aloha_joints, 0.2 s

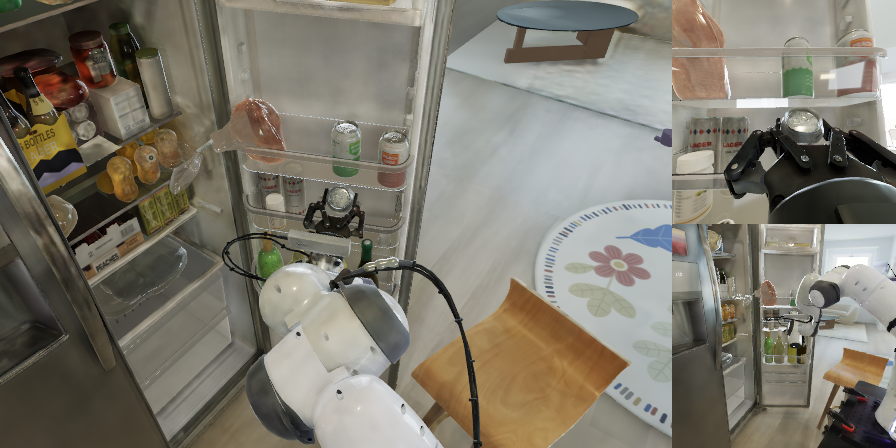R joints 8 55 -34 -95 -131 108 -7, 729 -406 1031, 53 -73 43, -80 -60 -1, 67. Camera 25 220 1781, 56 -49 -67, -65 -76 0
[0.141, 0.962, -0.595, -1.660, -2.294, 1.877, -0.119, 0.77]

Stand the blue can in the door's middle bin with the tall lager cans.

[0.117, 0.853, -0.590, -1.674, -2.321, 2.142, -0.197, 0.31]
